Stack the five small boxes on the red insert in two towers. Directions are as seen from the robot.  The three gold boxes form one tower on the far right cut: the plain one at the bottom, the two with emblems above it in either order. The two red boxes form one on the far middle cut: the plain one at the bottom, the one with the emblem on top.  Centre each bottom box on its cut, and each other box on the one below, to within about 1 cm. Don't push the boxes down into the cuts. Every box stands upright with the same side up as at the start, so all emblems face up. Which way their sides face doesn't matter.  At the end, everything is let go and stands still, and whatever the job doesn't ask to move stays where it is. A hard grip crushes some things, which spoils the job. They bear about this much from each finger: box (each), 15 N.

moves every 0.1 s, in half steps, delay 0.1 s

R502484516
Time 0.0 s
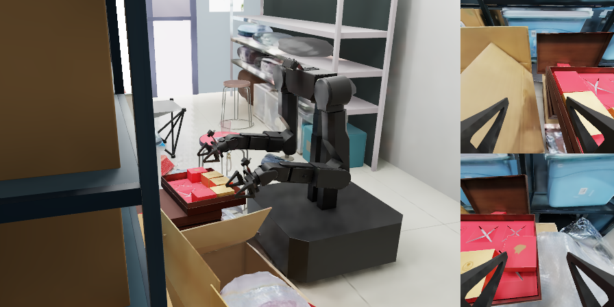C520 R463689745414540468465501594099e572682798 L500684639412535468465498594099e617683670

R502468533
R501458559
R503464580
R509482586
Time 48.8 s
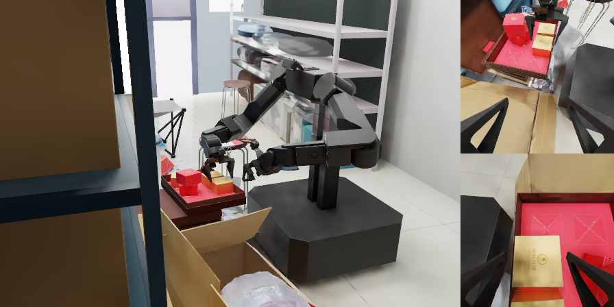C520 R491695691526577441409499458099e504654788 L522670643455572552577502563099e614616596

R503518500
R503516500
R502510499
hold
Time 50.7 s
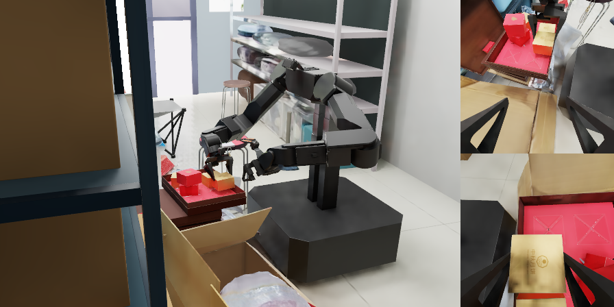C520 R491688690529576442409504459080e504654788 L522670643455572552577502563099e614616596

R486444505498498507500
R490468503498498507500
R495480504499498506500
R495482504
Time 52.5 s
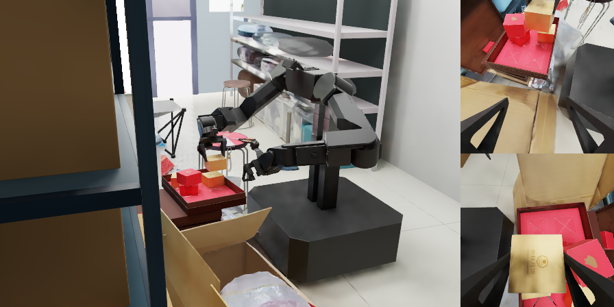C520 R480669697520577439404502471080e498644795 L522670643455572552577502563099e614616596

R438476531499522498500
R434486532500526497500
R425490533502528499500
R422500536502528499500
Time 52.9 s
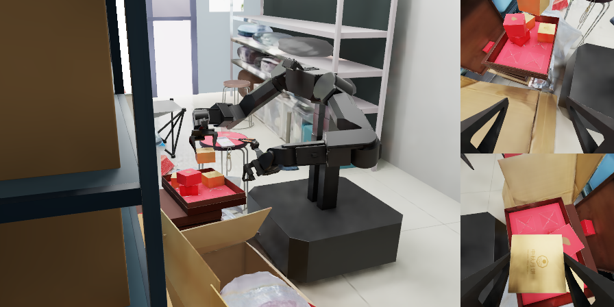C520 R471665701513576436402502483080e497642799 L522670643455572552577502563099e614616596

R419510538502528499500
R417518539503530498500e496488515
R420522540503530498500
R424534539503528498500
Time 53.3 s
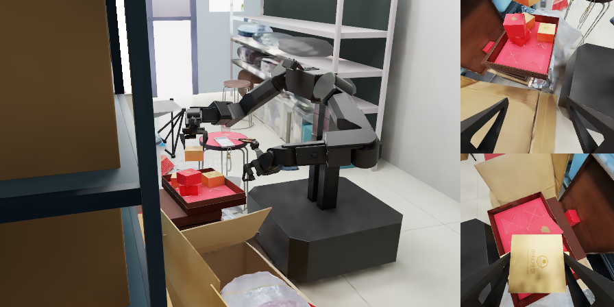C520 R457665707502576435400503500080e497640802 L522670643455572552577502563099e614616596

R431548534502526496500
R435556533504526495500
R452566526504520495500
R472568516502512496500
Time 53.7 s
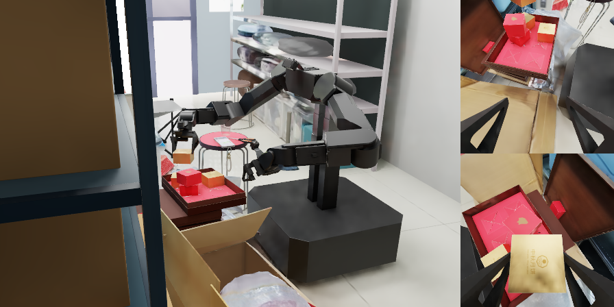C520 R445671712492576435401502515080e497639803 L522670643455572552577502563099e614616596

R486568511504508495500
R494566502502506493500
R502560499502506493500
R507558500504504492500
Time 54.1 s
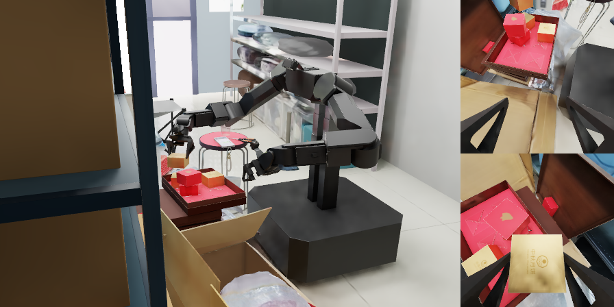C520 R439677714487575435402501521080e497640802 L522670643455572552577502563099e614616596

R513556500502502493500
R512552499504500495500
R516552498505500494500
R513550498504500492500
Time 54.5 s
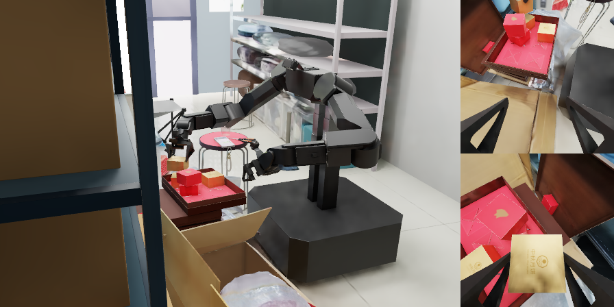C520 R439682714487576436402501521080e497641801 L522670643455572552577502563099e614616596

R515548496502500493500
R512548499504502495500
R513542500504502495500
R514538499502500493500
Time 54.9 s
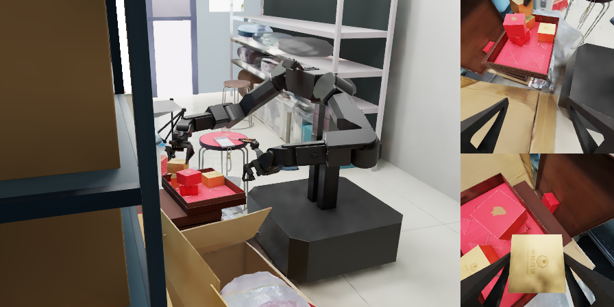C520 R439684714487575436402502521080e497641801 L522670643455572552577502563099e614616596

R514534499502500493500
R513532498504502495500
R513530498504500495500
R516530495
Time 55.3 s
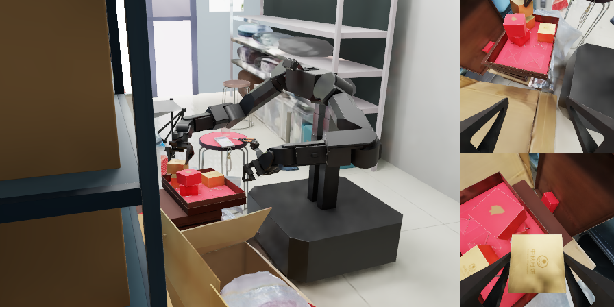C520 R439685714487575436402502522080e497641800 L522670643455572552577502563099e614616596

R510526497
R504516502
R500506503
hold
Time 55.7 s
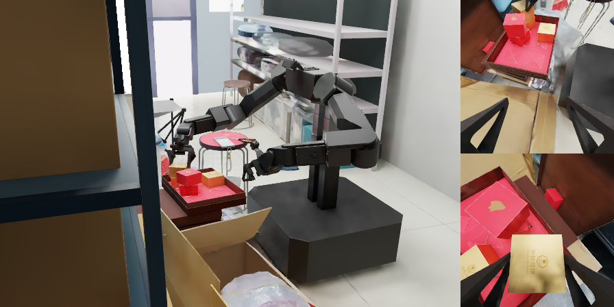C520 R441688713489576436402504521080e498643799 L522670643455572552577502563099e614616596

hold
R500500500500500500520
R500500500500500500520
R500500500500500500513
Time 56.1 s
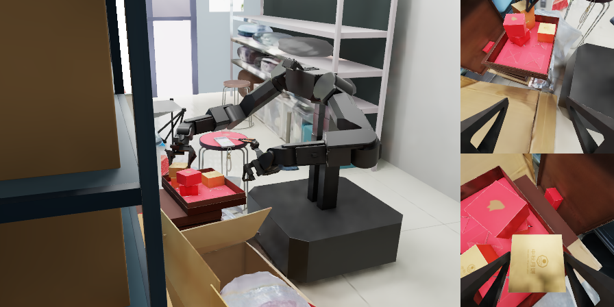C520 R441688714489577437402504522098e498643799 L522670643455572552577502563099e614616596

hold
hold
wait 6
R494478499
R489454498
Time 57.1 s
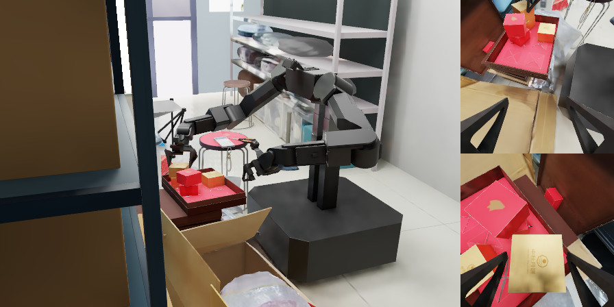C520 R441688714489577437402504522099e498643800 L522670643455572552577502563099e614616596

R495438494494506502500
R501428494492512506500
R532436489489520508500
R553466501490528507500
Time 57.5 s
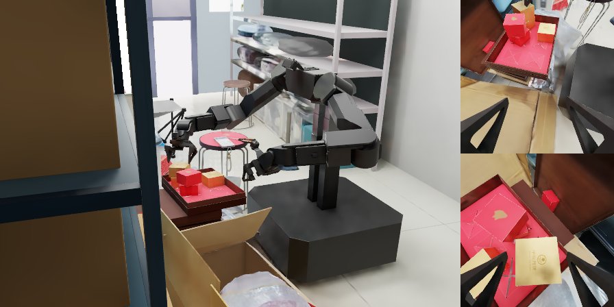C520 R440681713484577438405505531099e499644801 L522670643455572552577502563099e614616596

R576490501492526506500
R572484496492528509500
R564470492488530511500
R568472487487528510500
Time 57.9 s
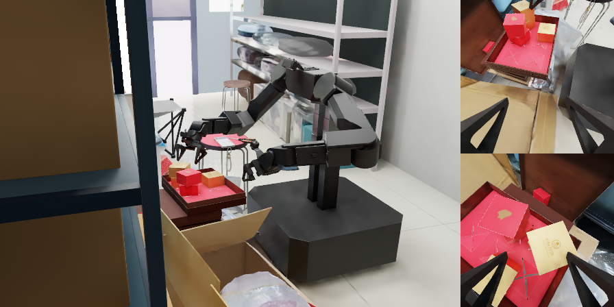C520 R450682716467575443416504554099e511655806 L522670643455572552577502563099e614616596

R573484478488526507500
R575490477488528507500
R571494482488530507500e577562470
R572500483486528505500
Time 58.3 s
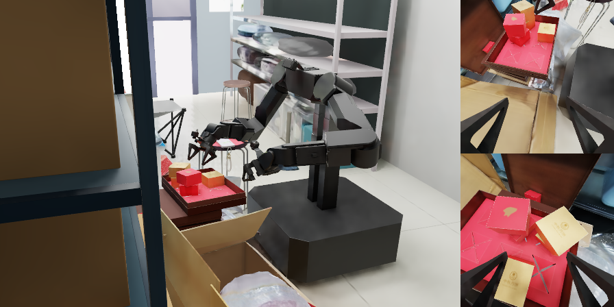C520 R462683716447571453434502576099e526668804 L522670643455572552577502563099e614616596

R565506484487526502500
R550508487490520503500
R539506486491514504500
R529500488494510502500
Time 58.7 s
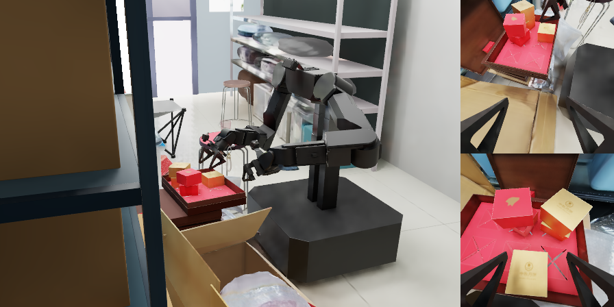C520 R471687715439568459448505585099e537675799 L522670643455572552577502563099e614616596

R521504492496504501500
R511500492
R509506496497502502500
R509510496
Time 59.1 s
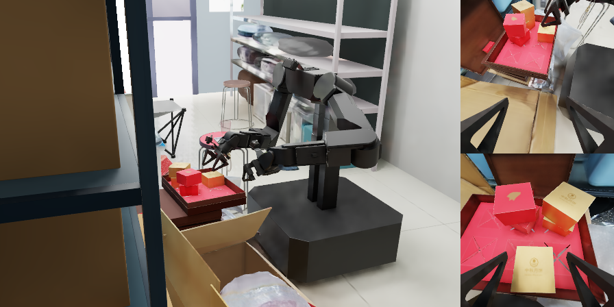C520 R474689714437567460452507587099e542677797 L522670643455572552577502563099e614616596

R508510494
R505514496500502500500
R506518498
R508514497
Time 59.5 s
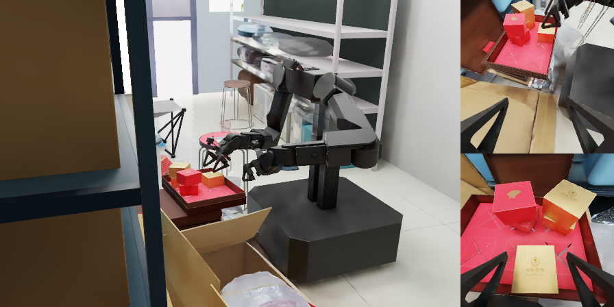C520 R475691714436565460453507588099e543678796 L522670643455572552577502563099e614616596

R506508498
hold
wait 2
R500512497
R500526497
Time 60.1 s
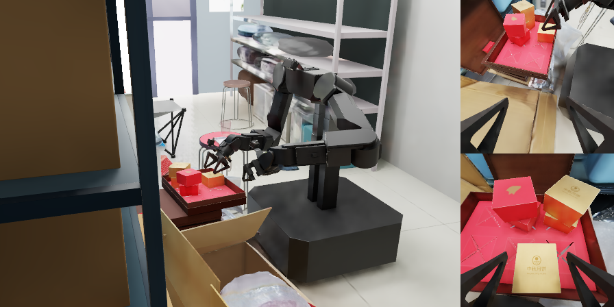C520 R475692713435565460453507588099e545679796 L522670643455572552577502563099e614616596

R503536498
R509536498
R508528497
R506518495
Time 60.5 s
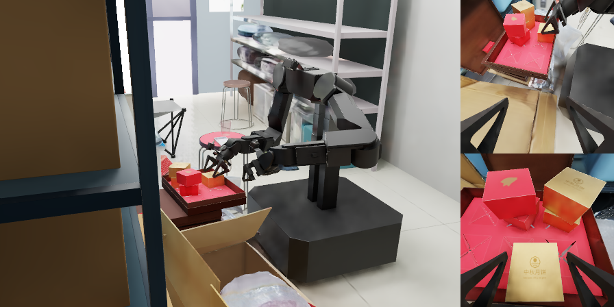C520 R475697713435565461453506588099e546679796 L522670643455572552577502563099e614616596

R506516495
R506518495
R505522496
R505522496
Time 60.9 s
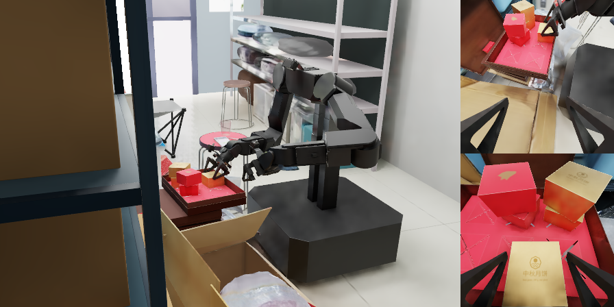C520 R475699713435565461453506588099e546679796 L522670643455572552577502563099e614616596

R505516496
R506510498
R506506498
R505504496
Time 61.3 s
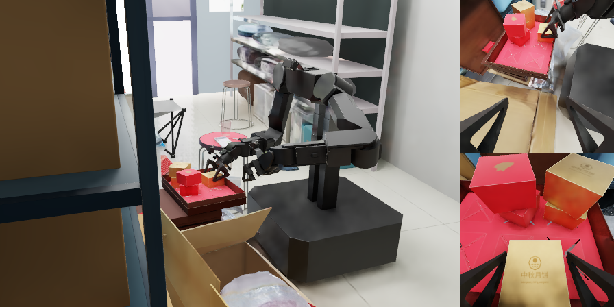C520 R475701713435565461453506588099e547679796 L522670643455572552577502563099e614616596

R505502496
R505502496
R503502498
hold
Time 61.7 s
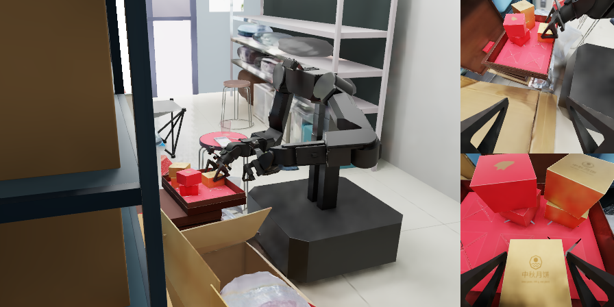C520 R475701713436566461453507588099e547679796 L522670643455572552577502563099e614616596

hold
hold
hold
R500500500500500500479
R500500500500500500479
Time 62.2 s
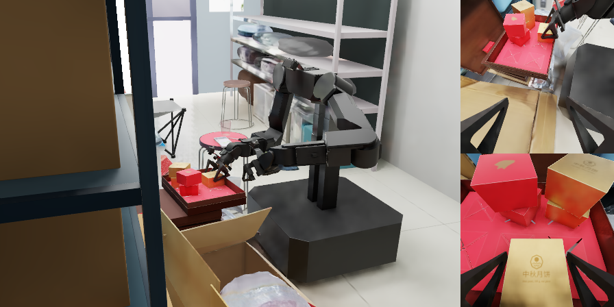C520 R475702713436566461453507588094e547679796 L522670643455572552577502563099e614616596

R500500500500500500489
hold
hold
hold
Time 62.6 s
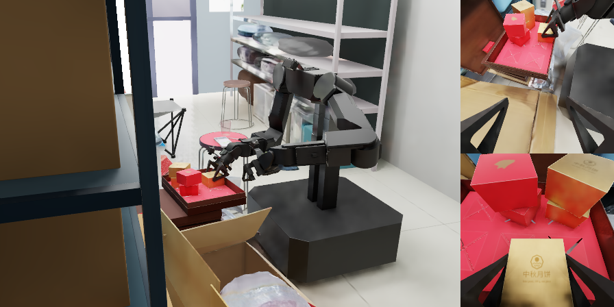C520 R476702713436566461453507588080e547679796 L522670643455572552577502563099e614616596

R496482501
R490466500
R486434501
R478408504498500507500
R472392503494500512500
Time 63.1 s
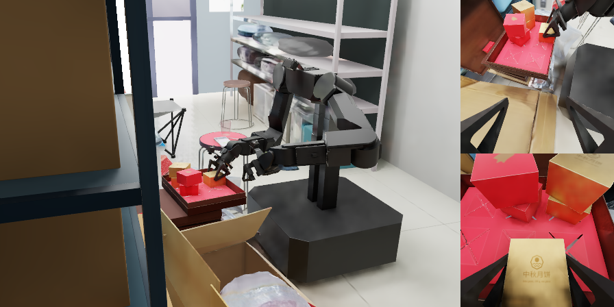C520 R478700713440570461453508588080e546679795 L522670643455572552577502563099e614616596

R471394504495502514500
R474428509498502511500
R478452507498500511500
R480470510500502510500
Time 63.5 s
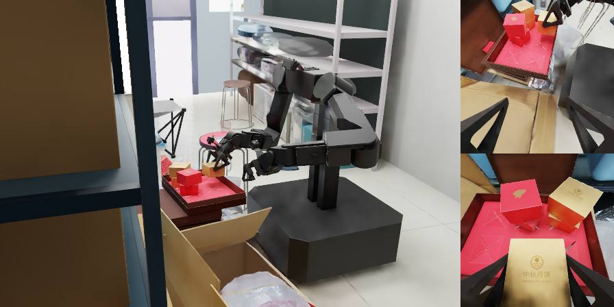C520 R477688712439569460452509588080e543678794 L522670643455572552577502563099e614616596

R480472510499502508500
R482472509499502508500
R482472509499502508500
R483476508500500507500
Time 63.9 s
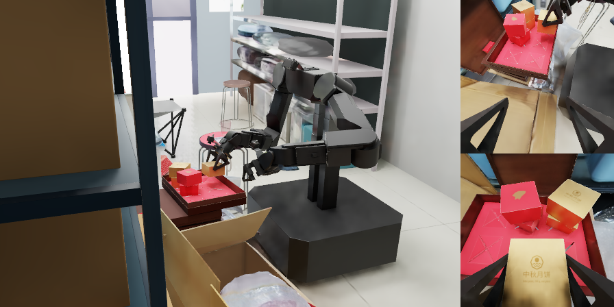C520 R476688712439568460452509588080e542678795 L522670643455572552577502563099e614616596

R488484504
R495492504
hold
hold
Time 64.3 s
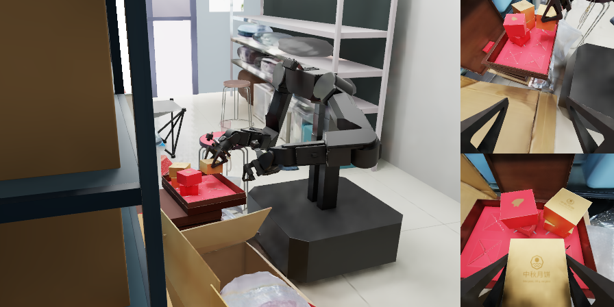C520 R474685713437566460453508588080e541677795 L522670643455572552577502563099e614616596

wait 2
R496478501
R490456503
R454428502498502501500
R427420502498504501500
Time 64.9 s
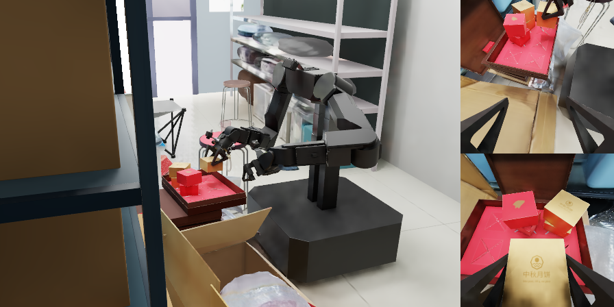C520 R473681714438568461452507588080e538676794 L522670643455572552577502563099e614616596

R414442502498506501500
R420478503502504496500
R429512505506504488500
R424518509506506491500
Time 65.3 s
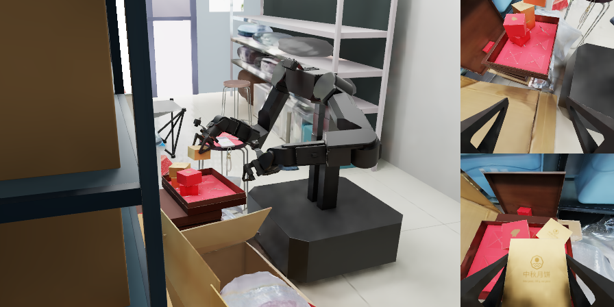C520 R459668713436567461454508588080e525671791 L522670643455572552577502563099e614616596

R419516505504506492500
R425524506504506492500
R452522506504504492500
R465528503504502492500
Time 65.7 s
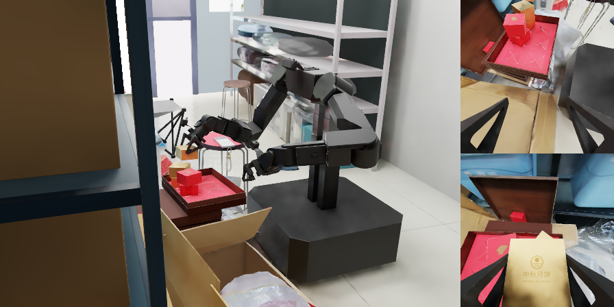C520 R445668714437569464456507590080e518666788 L522670643455572552577502563099e614616596

R467532499502502493500
R461532501502504493500
R470526500501502492500
R483528498500502493500
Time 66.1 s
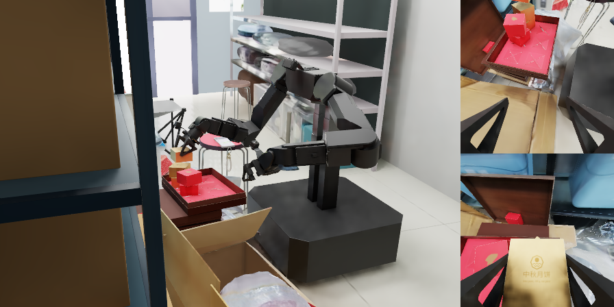C520 R439672714438570466457506590080e515664787 L522670643455572552577502563099e614616596

R493530498
R502534496
R506536495
R508538494500500493500
